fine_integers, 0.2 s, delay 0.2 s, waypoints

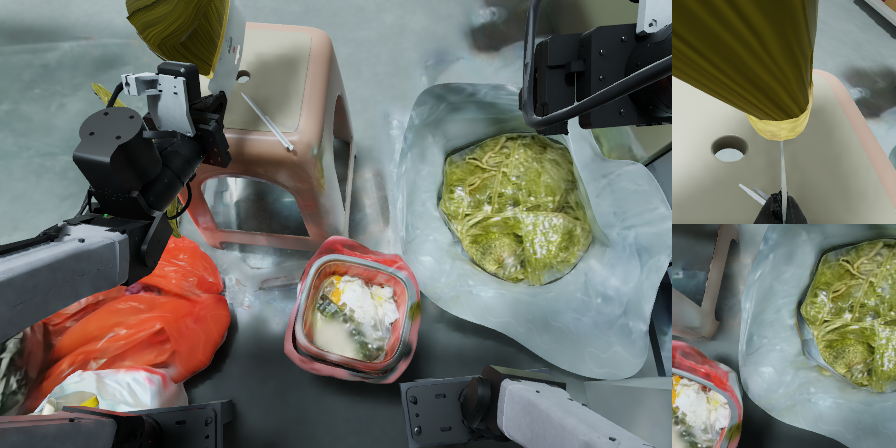R 277 -275 711, 47 1 -88, 0 -100 0, 94. L 430 88 542, 87 -41 -26, -38 -91 16, 1. Camera 75 -41 1011, 33 -3 -95, -9 -100 -1
27743,-27518,71089,-30423,-32,-7612,9400,43020,8797,54203,22161,-3093,16406,139

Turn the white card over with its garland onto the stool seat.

27749,-27513,71113,-30419,-32,-7629,9400,40279,4533,50464,19880,295,12887,0
